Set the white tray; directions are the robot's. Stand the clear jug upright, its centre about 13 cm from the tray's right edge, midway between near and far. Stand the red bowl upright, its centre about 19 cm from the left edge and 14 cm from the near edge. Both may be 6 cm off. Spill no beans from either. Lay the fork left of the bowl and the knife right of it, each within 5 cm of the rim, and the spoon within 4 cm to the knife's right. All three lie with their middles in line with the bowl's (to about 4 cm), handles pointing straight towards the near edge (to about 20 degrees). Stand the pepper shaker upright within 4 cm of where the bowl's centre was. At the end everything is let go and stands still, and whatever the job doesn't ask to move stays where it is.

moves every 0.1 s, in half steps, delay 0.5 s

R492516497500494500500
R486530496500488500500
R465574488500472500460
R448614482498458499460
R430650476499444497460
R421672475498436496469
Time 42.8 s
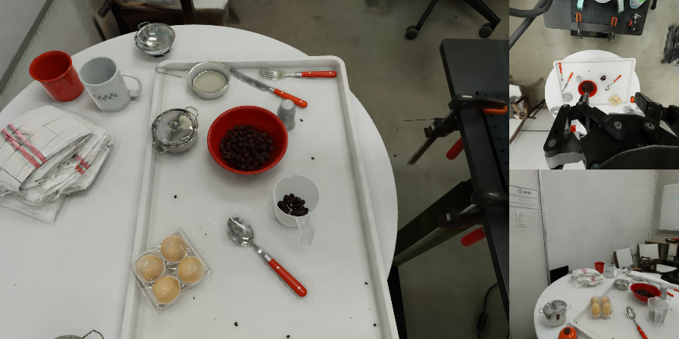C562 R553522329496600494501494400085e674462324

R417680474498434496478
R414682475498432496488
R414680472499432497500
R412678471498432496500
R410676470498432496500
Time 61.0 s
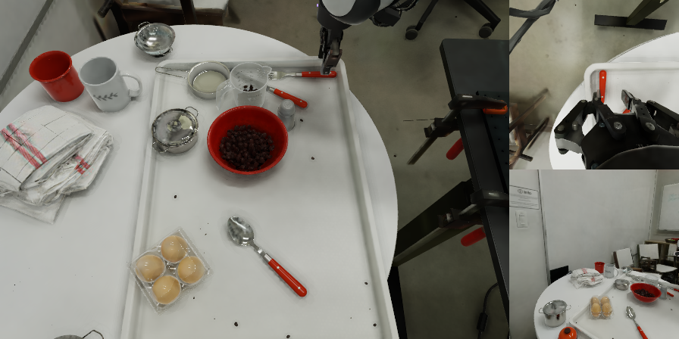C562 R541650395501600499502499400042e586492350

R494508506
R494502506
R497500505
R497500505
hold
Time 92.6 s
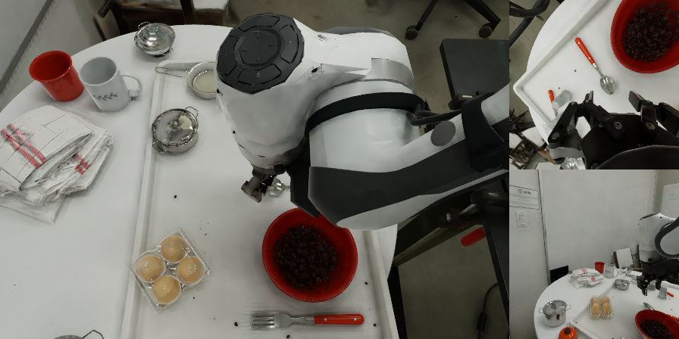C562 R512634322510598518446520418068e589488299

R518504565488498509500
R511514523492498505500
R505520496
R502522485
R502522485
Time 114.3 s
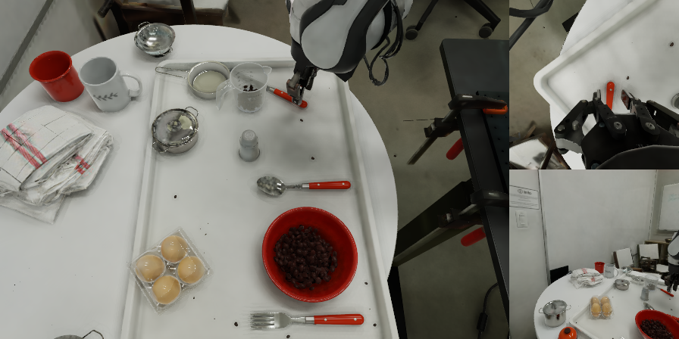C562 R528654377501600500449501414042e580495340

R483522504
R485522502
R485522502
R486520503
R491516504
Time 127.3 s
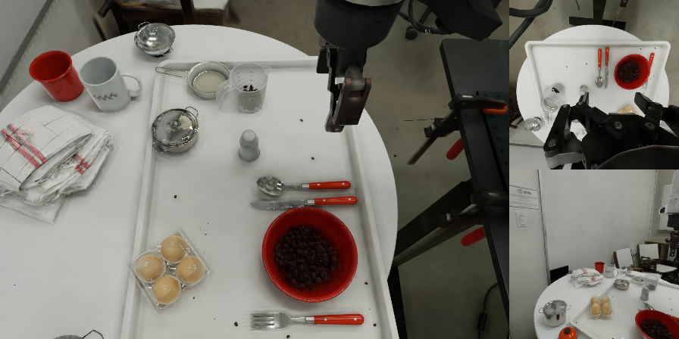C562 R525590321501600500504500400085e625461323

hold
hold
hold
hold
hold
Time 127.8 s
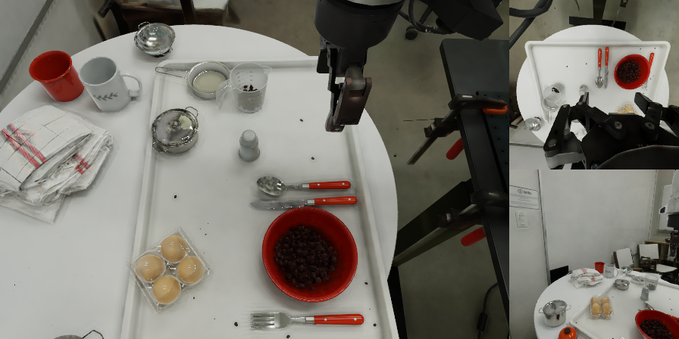C562 R525589321500600500504500400085e625460323

done
